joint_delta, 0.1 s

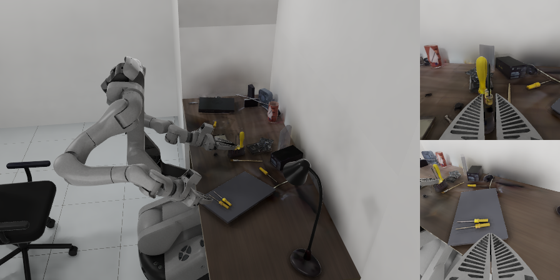R joints -150 -24 66 -141 32 -38 55, 287 -401 141, 66 35 -67, 47 -88 0, 0. L joints 103 26 42 -130 -23 20 56, 478 76 69, 94 4 -35, 5 -100 0, 22. Camera 122 -1543 1239, 12 82 -56, 99 -14 0

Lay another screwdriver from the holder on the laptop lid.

L492475486537516494472501
